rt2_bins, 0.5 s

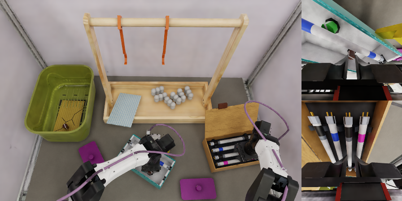R 297 -419 54, 11 -14 -98, -98 -18 -8, 25. L 218 -6 73, 9 1 -100, -4 -100 -2, 23. Camera 4 -2 1050, 50 0 -86, 1 -100 1

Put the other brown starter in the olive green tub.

0 130 128 139 126 124 129 183 128 128 128 129 128 153 255
